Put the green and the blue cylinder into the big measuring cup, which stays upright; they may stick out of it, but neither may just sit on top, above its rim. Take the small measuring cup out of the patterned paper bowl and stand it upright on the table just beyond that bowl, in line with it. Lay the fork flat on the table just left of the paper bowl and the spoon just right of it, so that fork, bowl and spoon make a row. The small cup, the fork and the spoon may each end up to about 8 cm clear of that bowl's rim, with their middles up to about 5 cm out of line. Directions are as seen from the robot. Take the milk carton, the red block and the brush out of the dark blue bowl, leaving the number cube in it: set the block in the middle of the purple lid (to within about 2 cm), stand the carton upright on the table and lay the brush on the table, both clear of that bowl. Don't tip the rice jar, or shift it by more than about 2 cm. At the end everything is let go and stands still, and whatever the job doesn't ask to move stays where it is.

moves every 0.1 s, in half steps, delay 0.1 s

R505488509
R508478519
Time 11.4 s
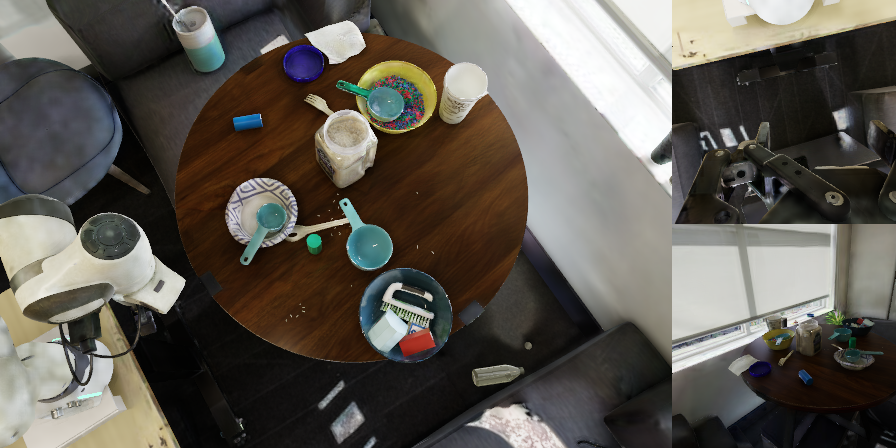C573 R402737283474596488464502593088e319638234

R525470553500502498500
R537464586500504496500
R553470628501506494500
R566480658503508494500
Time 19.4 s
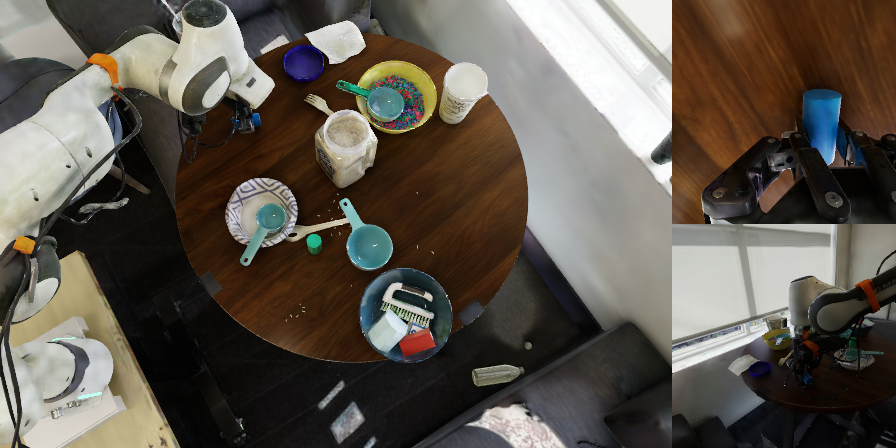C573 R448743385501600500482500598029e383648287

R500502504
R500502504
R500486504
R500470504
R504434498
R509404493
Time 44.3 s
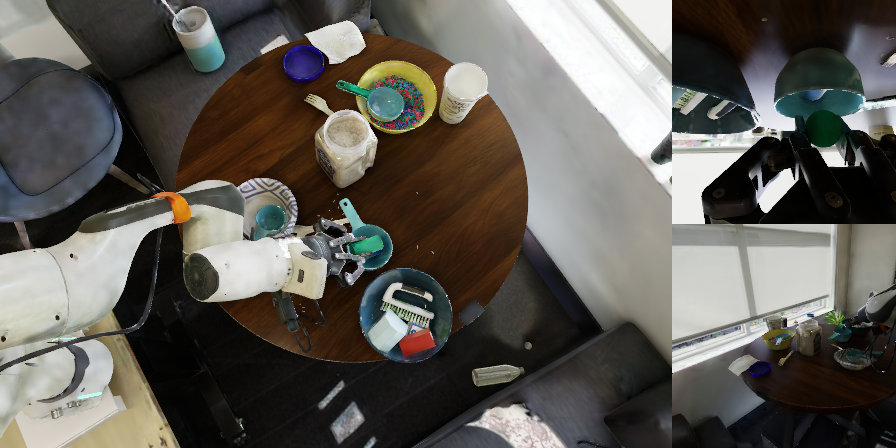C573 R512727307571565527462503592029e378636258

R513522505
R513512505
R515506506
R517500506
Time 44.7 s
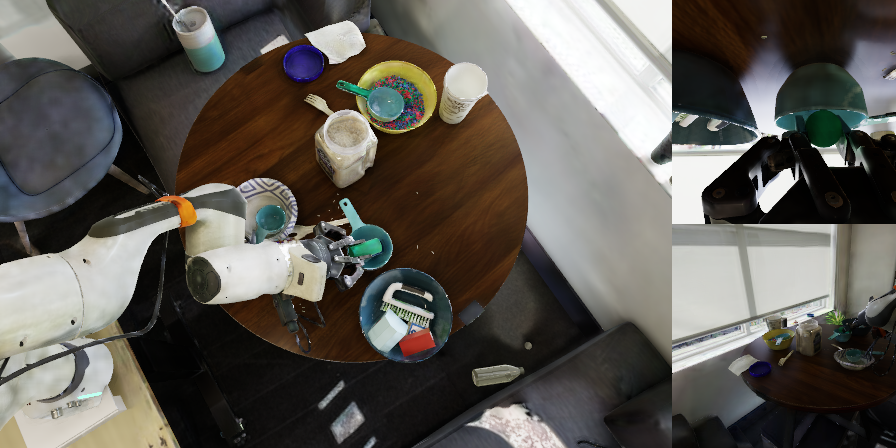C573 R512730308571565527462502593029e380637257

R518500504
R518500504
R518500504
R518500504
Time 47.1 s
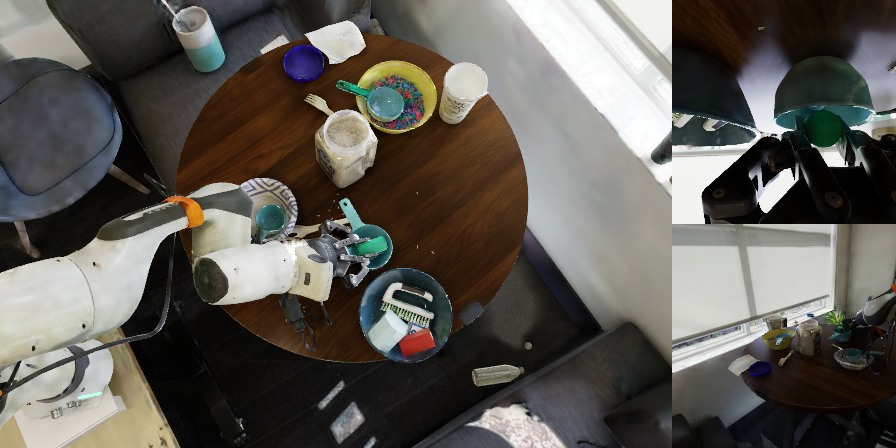C573 R514730309571564529462500593029e383638256

R496500498
R496500498498500500518
R498498498500500500518
R498498498500500500518
R500500498500500500510
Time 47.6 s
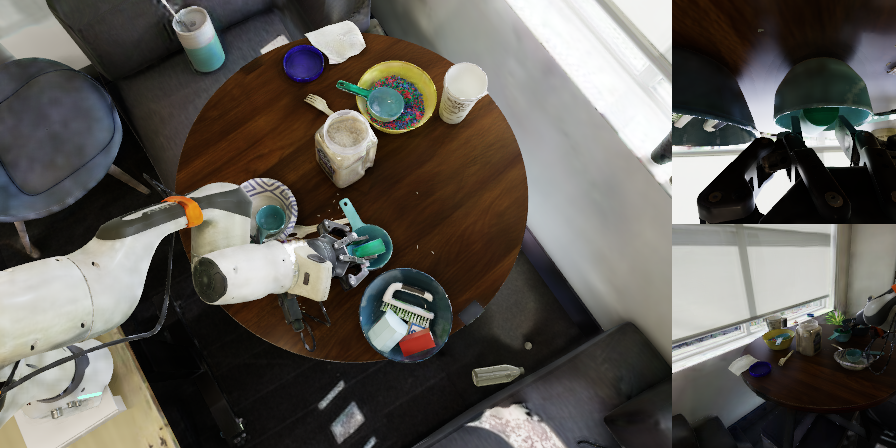C573 R514730308571564529462501593047e383638256

hold
hold
hold
hold
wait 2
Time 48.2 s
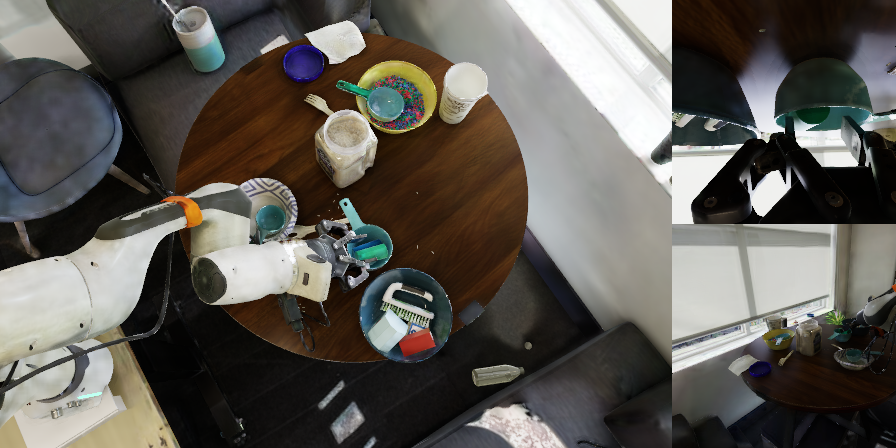C573 R514730308571564528462501593047e382638256

hold
R496484500
R490470499
R479464504497498506500
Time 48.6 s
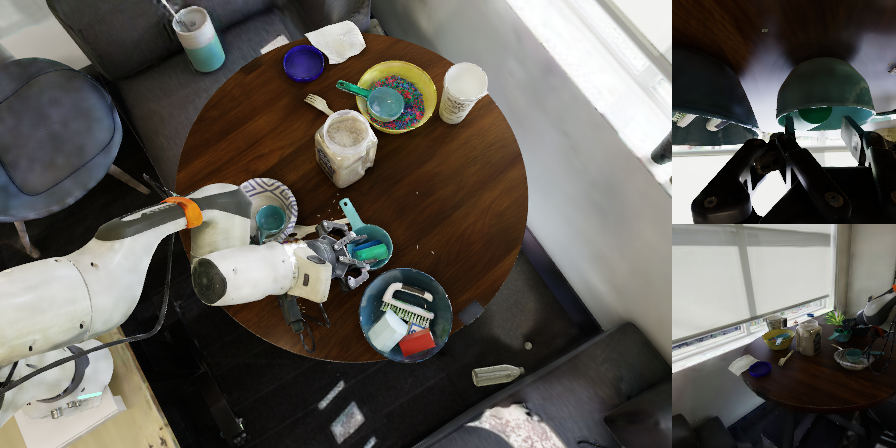C573 R514729308571564529462501593047e381638257

R467456509497500512500
R460452518499500514500
R450450519496504516500
R424478530488508539500
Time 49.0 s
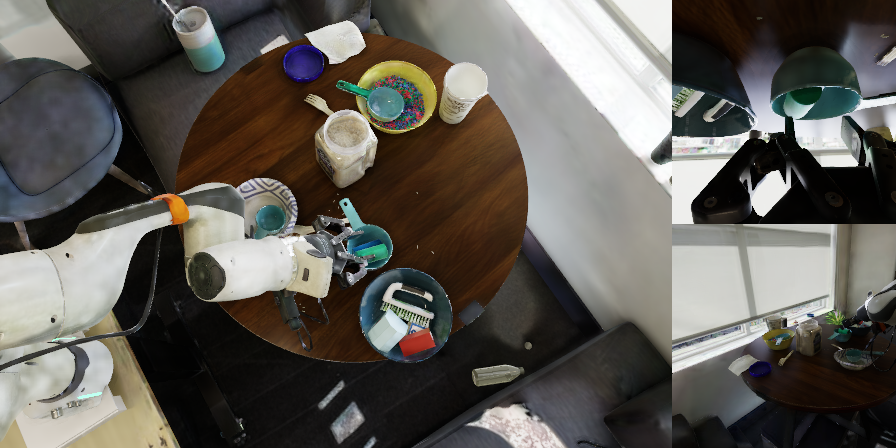C573 R511723310567569529460500592047e374635258

R405508538479512562500
R403530546474516578500
R414532555471518583500
R438538558472516575500
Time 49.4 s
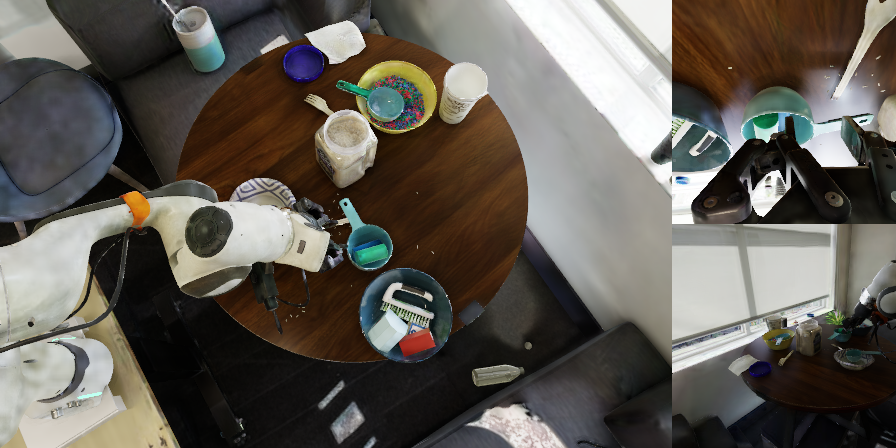C573 R494726316538591517466497594047e368633259

R460548556473512567500
R487566549478510554500
R503580545481508546500
R517576534487506529500
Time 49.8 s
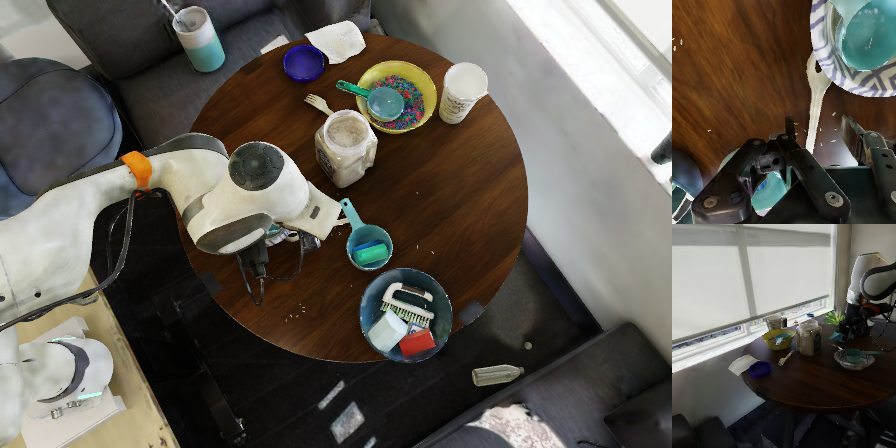C573 R484732321507600504472498596047e375636262

R523566527490504517500
R526550521493502507500
R523536514494502501500
R521526512
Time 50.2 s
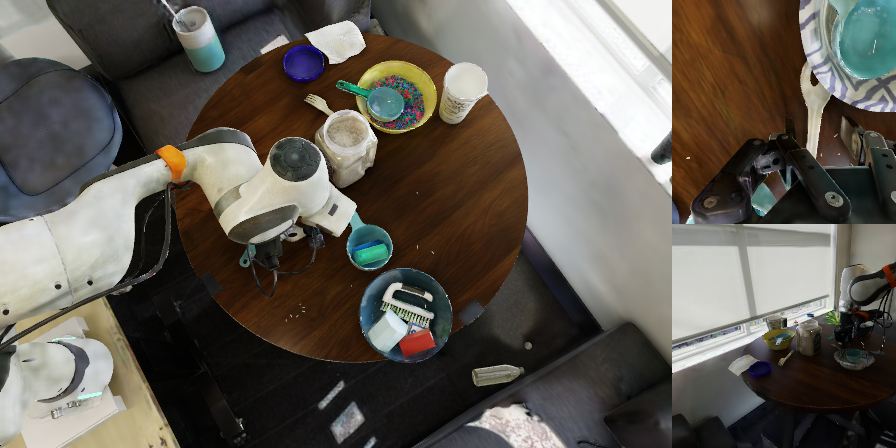C573 R485740323499600502473498596047e383640265

R519524512
R519524512
R521526512
R521528512
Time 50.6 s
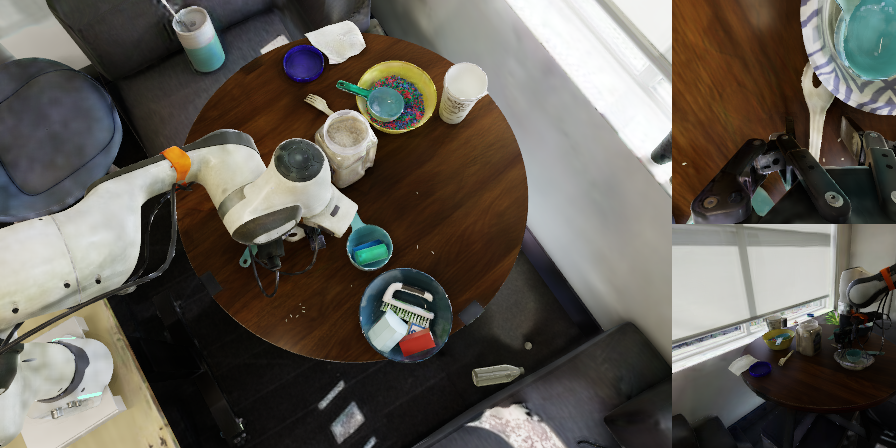C573 R485742322498600501473498596047e385640265

R523530512
R523524512
R523520512
R523516512
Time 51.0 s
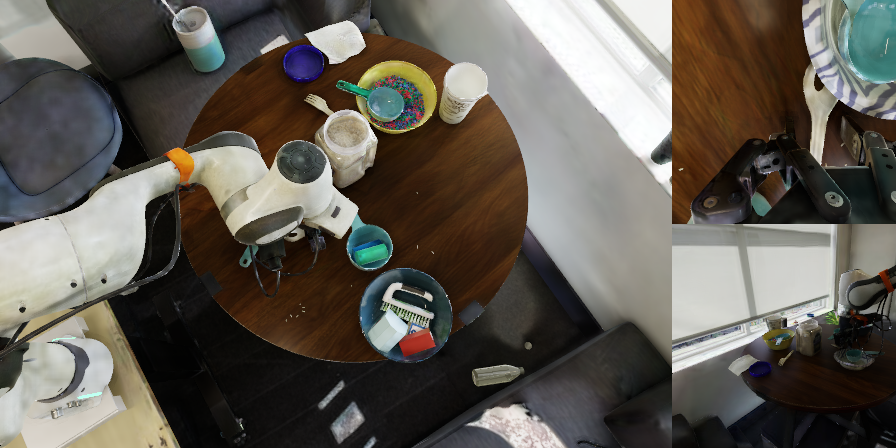C573 R484744322498600501473499596047e385641266

R523514512
R523514512
R519512512
R515510510
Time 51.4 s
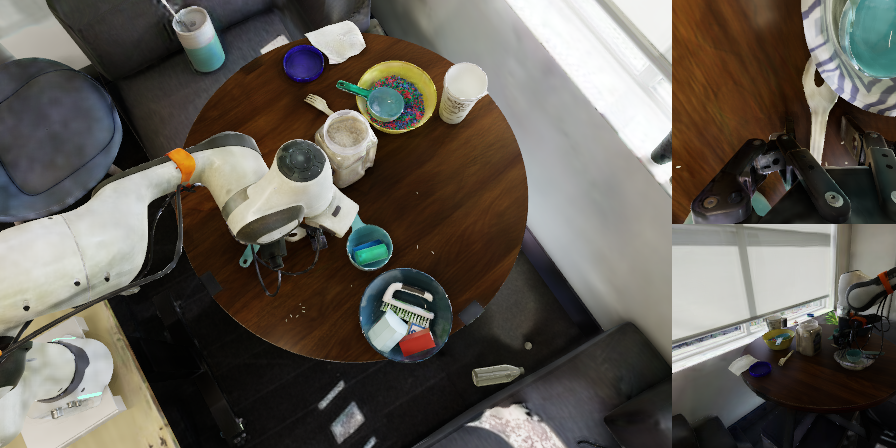C573 R486745324500600500473500596047e386642266

R510508505
R506508501
R500500500
hold
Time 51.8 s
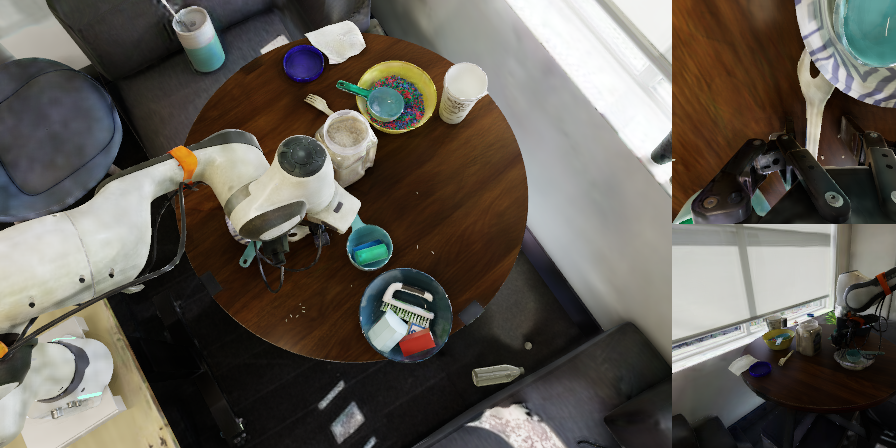C573 R487745324501600500473500596047e387642267

hold
hold
hold
R498500498500500500460
R498500498500500500460
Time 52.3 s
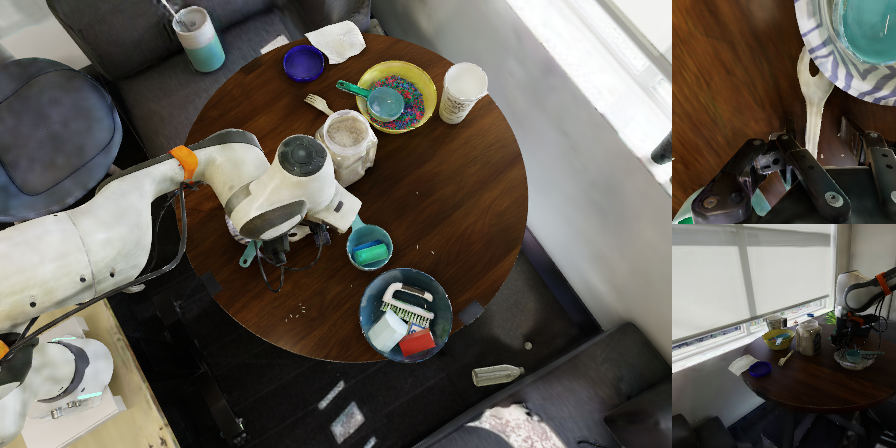C573 R487744325501600500474500596044e387642267

R496502498500500500460
R496504496500500502467
R495504493500500502477
R495504493500500502488
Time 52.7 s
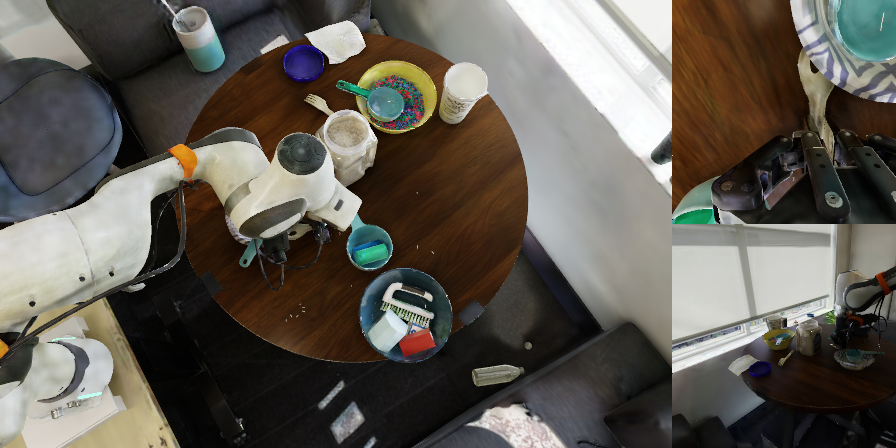C573 R488744325501600500473500596012e387642267

R495504493500500502489
R495504493500500502489
R495504493500500502489
R495504493
R495504493
R495504493
R495504493
R500496480500494502490
R505488468500490502490
R498478441500474502490
R490466421500460502490
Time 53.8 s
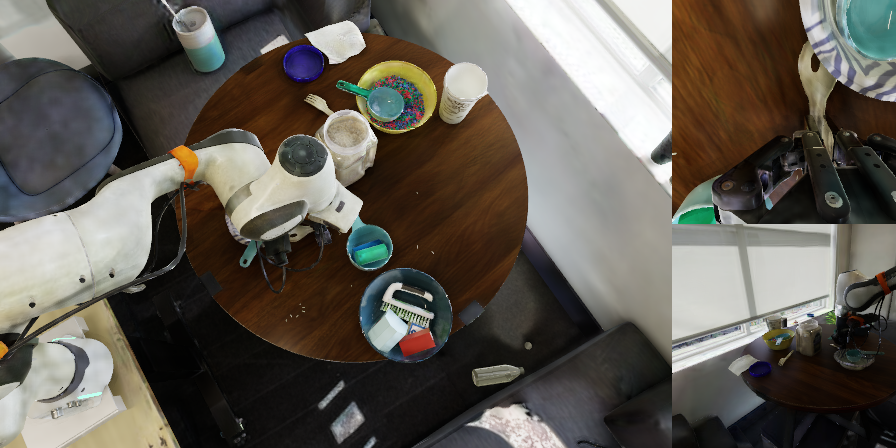C573 R489744323501600500470500595012e386642266

R466460406500452502490
R440458403502450502490
R421460413504464500490
R412466424504478500490
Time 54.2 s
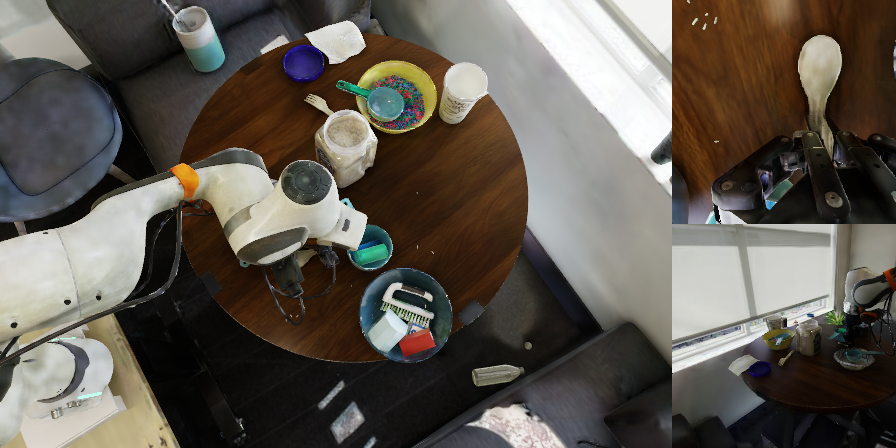C573 R487742309500600498450502587012e382639262

R422478443506488501490
R434492459506492499490
R454504481508496497490
R470510495508496497490
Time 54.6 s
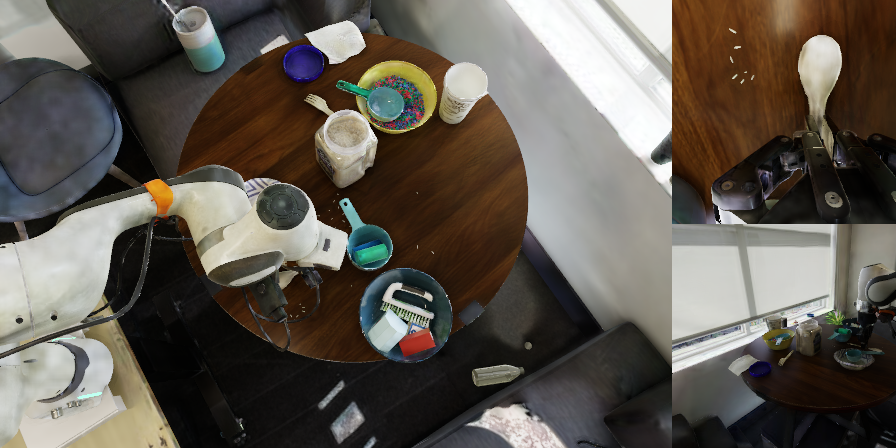C573 R479741300499600497447502585012e374635259

R481512504508496497490
R487508507508496497490
R491500507508498497490
R489496507508498499490
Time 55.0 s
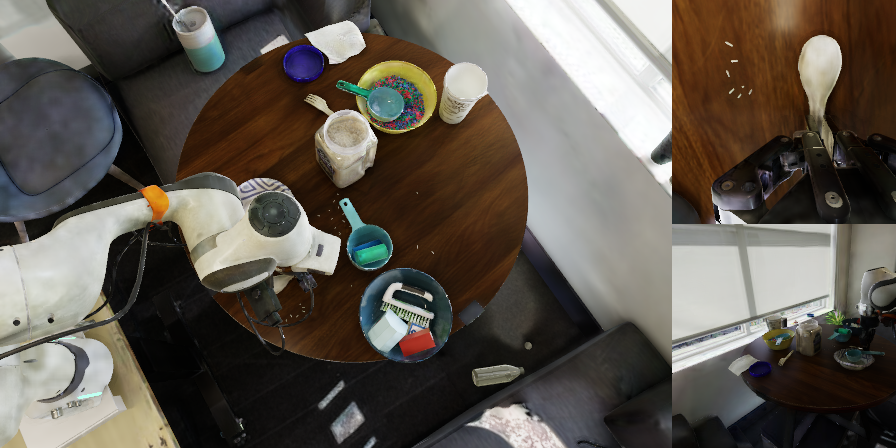C573 R478744300500600497447502585012e373635259

R489496507506498499519
R489496507506498499519
R489496505506498499518
R489496507506498499509
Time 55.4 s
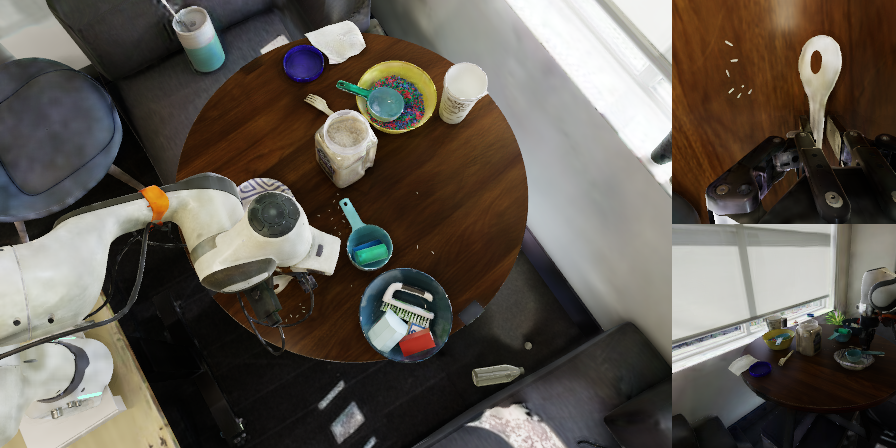C573 R478744300500600498447502585031e373635259

R489494505506498501500
R492494503
R494494503
R496494502
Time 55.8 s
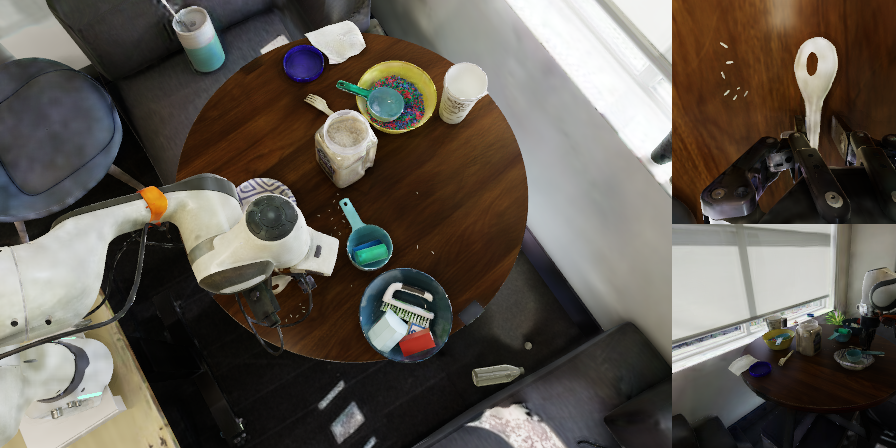C573 R477744301500600500446500584031e372634259

R498494502
R500494502
R502494502
R502496502
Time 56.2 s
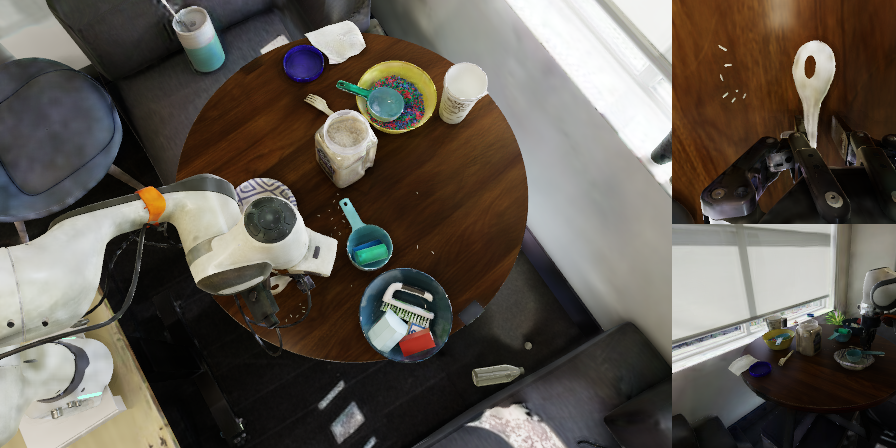C573 R476743301500600500446500584031e372634258

hold
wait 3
R502484500
R500468500
R490438519498500498500
